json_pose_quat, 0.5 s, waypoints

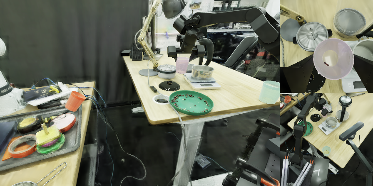R 538 164 131, 56 -14 -82, -23 -97 1, 69. Camera -156 554 337, 86 -18 -48, -21 -98 -2
{"arm": {"position": [0.538, 0.164, 0.131], "rotation": [0.038, 0.948, -0.107, 0.299], "gripper": 0.069}}

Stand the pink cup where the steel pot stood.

{"arm": {"position": [0.492, 0.092, 0.201], "rotation": [0.057, 0.939, -0.170, 0.292], "gripper": 0.058}}
